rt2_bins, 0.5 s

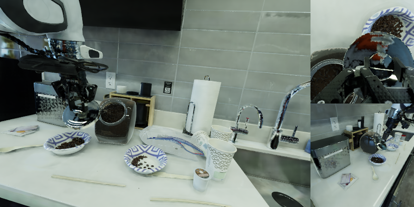R 488 171 173, 21 12 -97, -51 86 0, 42. Camera 267 -280 301, 84 51 -18, 54 -84 11

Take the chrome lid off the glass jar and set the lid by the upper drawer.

0 100 164 121 116 147 131 249
